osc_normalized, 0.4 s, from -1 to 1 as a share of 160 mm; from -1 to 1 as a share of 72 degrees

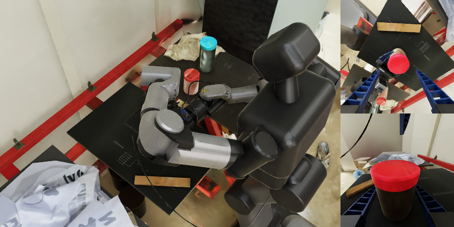R 365 175 65, 10 99 -11, 99 -10 -1, 91. L 351 186 203, 0 0 -100, 75 67 0, 101. Camera -157 756 1295, 38 -46 -80, -77 -64 0

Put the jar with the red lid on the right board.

[-0.010, -0.330, 0.096, 0.003, -0.002, -0.094, 0.01, -0.002, -0.001, 0.000, 0.000, 0.000, 0.000, -1.00]
